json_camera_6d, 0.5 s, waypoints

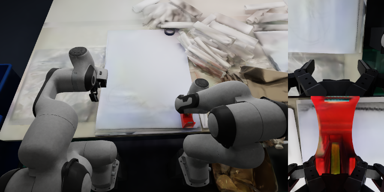R 296 95 1111, 0 50 87, -100 4 -1, 64. L -264 -14 925, -1 50 87, 3 87 -50, 85. Camera 1096, -1 -50 -87
{"right": {"position": [0.296, 0.095, 1.111], "rotation": [0.038, 0.866, -0.499, -0.999, 0.035, -0.015], "gripper": 0.064}, "left": {"position": [-0.264, -0.014, 0.925], "rotation": [1.000, -0.018, 0.023, 0.027, 0.867, -0.498], "gripper": 0.085}}

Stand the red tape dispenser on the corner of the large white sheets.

{"right": {"position": [0.296, 0.091, 1.106], "rotation": [0.045, 0.860, -0.508, -0.999, 0.043, -0.015], "gripper": 0.082}, "left": {"position": [-0.264, -0.014, 0.925], "rotation": [1.000, -0.018, 0.023, 0.027, 0.867, -0.498], "gripper": 0.085}}
